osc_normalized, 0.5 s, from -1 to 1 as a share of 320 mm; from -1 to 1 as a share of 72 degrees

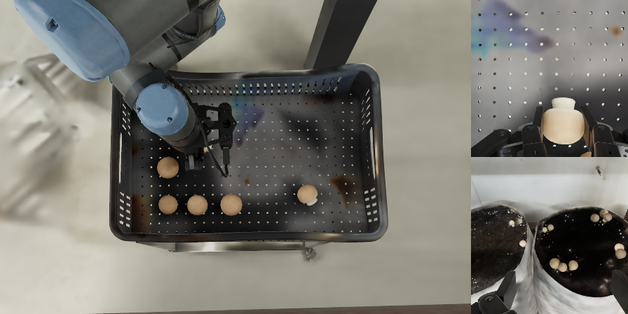R 377 -306 1372, 84 4 -54, 3 -100 -1, 88. L -376 84 702, 1 -14 -99, -100 -3 0, 37. Camera -626 -3 1892, 19 1 -98, -1 -100 -1

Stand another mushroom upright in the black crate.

[0.000, 0.000, 0.000, 0.000, 0.000, 0.000, -1.00, -0.071, -0.051, -0.024, 0.111, 0.022, 0.145, 1.00]
